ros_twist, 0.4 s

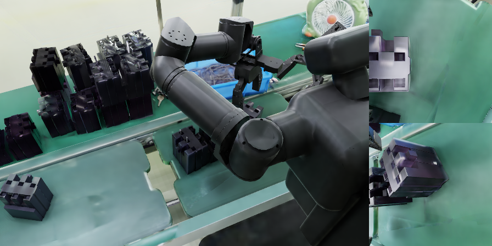R 310 -112 211, 3 69 -72, -100 3 0, 108. L 360 -10 150, -15 -9 -99, -50 87 0, 108. Camera -298 512 1031, 58 -24 -78, -39 -92 0

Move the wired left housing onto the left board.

right_twist: {linear: {x: 0.000, y: 0.000, z: 0.000}, angular: {x: 0.00, y: 0.00, z: 0.00}}
right_gripper: {position: 0.108}
left_twist: {linear: {x: 0.009, y: 0.095, z: 0.003}, angular: {x: -0.04, y: -0.01, z: -0.14}}
left_gripper: {position: 0.108}
